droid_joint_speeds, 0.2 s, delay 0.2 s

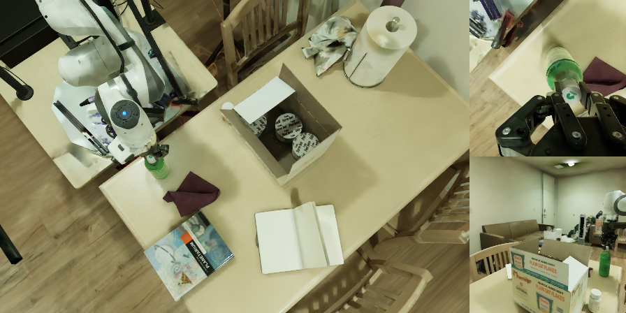R joints -10 -39 -3 -169 -4 129 34, 294 -67 201, 0 -3 -100, 67 74 -2, 31. Camera 737 -87 1401, -22 18 -96, 64 77 0

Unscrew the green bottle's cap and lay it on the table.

[0.28, -0.04, -0.33, 0.04, -0.26, -0.04, -1.28, 1.00]
